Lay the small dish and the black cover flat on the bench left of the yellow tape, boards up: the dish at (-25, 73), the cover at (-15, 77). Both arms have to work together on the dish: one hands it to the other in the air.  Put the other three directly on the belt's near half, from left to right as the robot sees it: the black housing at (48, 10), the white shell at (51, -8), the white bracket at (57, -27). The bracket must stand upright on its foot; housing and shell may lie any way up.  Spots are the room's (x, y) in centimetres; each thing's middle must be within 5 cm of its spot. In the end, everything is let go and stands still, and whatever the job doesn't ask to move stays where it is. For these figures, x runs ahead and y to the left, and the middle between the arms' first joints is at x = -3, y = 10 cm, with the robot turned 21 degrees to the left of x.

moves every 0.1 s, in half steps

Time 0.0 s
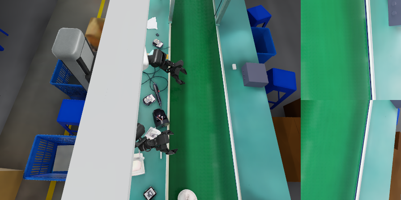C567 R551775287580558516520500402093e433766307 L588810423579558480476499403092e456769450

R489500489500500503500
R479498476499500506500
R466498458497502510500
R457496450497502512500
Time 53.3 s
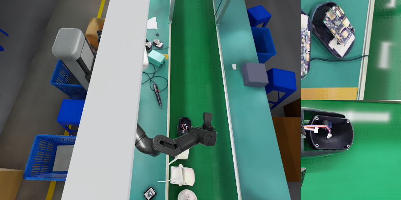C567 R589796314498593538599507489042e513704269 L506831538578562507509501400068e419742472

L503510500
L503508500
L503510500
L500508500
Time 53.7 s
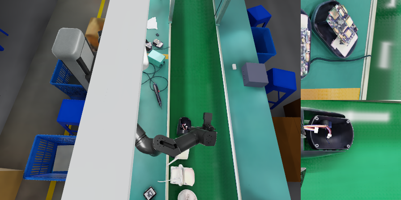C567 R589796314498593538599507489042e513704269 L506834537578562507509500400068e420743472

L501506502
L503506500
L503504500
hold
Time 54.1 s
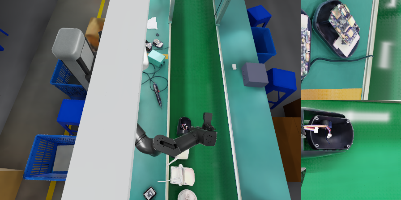C567 R589796314498593538599507489042e513704269 L506835537578562507509500400068e421744472

hold
hold
R492498493500510500540 L502500499500500500526
R483496485500518500540 L500500500500500500526
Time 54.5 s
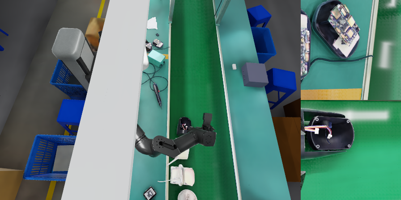C567 R588796313500593538598507484061e511703267 L506835538578562507509500400075e421743472

R473492478500526500539 L500500500500500500523
R467490477502534499521 L500500500500500500512
R463488475502536499509 L492492499
R462488474502536499500 L482486499
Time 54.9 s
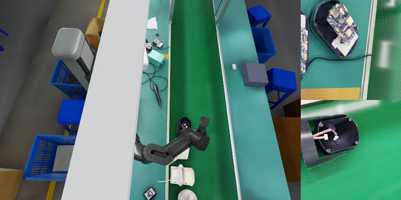C567 R581794307510593537591507459091e501702259 L506834537579561507508500400093e420743472

R465490474500536497500 L468478497
R464492472500536497500 L462474496
R461494472502536499500 L461466492
R463496471500538500500 L460462488498502501500
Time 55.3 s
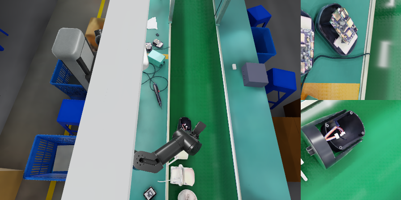C567 R575793301520592533578506438091e492701253 L501829536579561507508500400093e415739470

R464498470500538500500 L476458475500508503500
R465496471502538499500 L493458468501510502500
R464498467500538500500 L513464465501512502500e476458508
R464500467500538500500 L519474465500510503500e484460515
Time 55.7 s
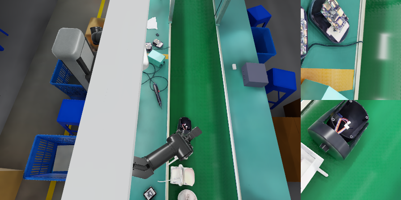C567 R567792293530592525554505416091e481700248 L500820530579562501501501400093e409731469

R464502467499538498500 L526482462500512503500
R463504465499538498500 L528484461500512503500
R464504467500536500500 L530484464500512503500
R465504464500538500500 L530482464500512503500
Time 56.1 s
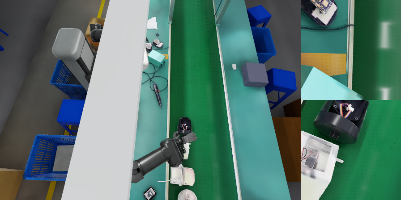C567 R561792286537592515529504404091e470699245 L507816522578563494493500400093e408727472

R465508464500538500500 L529484463500510503500
R460512465500538500500 L529484463500510503500
R462512464500538500500 L528482461501512502500
R460512465500538503500 L528482461501512502500
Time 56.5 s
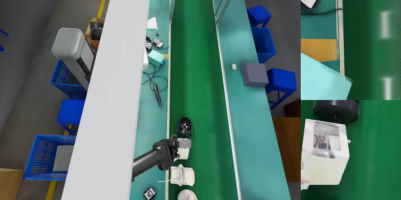C567 R555793279541591505504504400091e461698244 L512813515576563489486500401093e408725473

R462512464500538503500 L525484461500512503500
R463514465500538500500 L526482462500512503500
R462516464498538501500 L526482462501512502500
R460516465500536503500 L525480461501510502500
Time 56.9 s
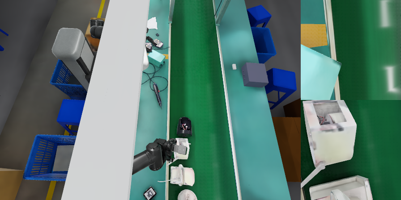C567 R548794270540591492472504404091e453696244 L519809506574565482477500403093e409722476

R463516465500536503500 L522482460502510503500
R464518462498538501500 L522482460502512503500
R465518464498538501500 L522482460501512502500
R463518465500538503500 L522480460501512502500
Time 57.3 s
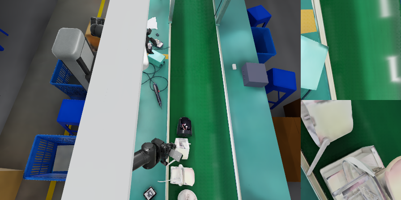C567 R543796263537591481449503414091e449696245 L523806498572566477470500405093e409720478

R465520464501538502500 L521482459500512503500
R465522464501538502500 L521480459501512502500
R464522462500538503500 L521482459501512502500
R466520463500538503500 L518482458501512502500
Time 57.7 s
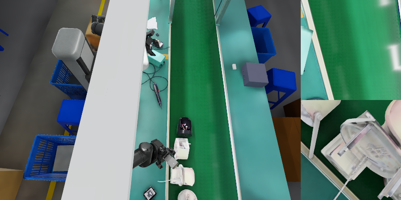C567 R536800253529591470424503435091e448696245 L528802488569567471461500408093e411718482

R468522464500538503500 L518480458501510502500
R469524463498538501500 L517482457501510502500
R469526463500538503500 L518482454501512502500
R468526462500538503500 L516482455501512502500
